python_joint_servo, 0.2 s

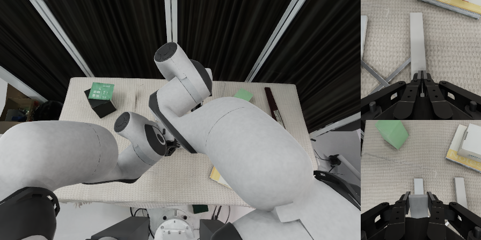R joints 32 24 -11 -106 -19 120 77, 581 -82 157, 1 -38 -92, -100 -3 0, 28. L joints 14 24 -39 -140 -58 165 78, 436 6 37, 2 -50 -87, -100 -3 -1, 1. Camera 234 -2 863, 36 0 -93, 4 -100 2
right.servo_j([0.566, 0.425, -0.184, -1.849, -0.332, 2.096, 1.345])
right.gripper.move(0.028)
left.servo_j([0.244, 0.411, -0.674, -2.452, -1.006, 2.877, 1.363])
left.gripper.move(0.001)

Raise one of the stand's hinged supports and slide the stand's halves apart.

right.servo_j([0.566, 0.422, -0.182, -1.856, -0.333, 2.097, 1.347])
right.gripper.move(0.050)
left.servo_j([0.250, 0.337, -0.674, -2.480, -0.995, 2.822, 1.317])
left.gripper.move(0.000)
